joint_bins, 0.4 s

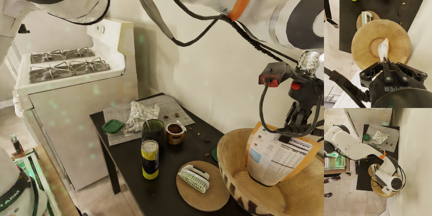R joints -20 39 -23 -73 14 108 40, 585 -433 238, -3 -1 -100, 99 13 -3, 4. Camera 131 -425 522, 60 60 -54, 72 -70 2

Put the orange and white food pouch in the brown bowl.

128 132 128 126 130 134 129 1
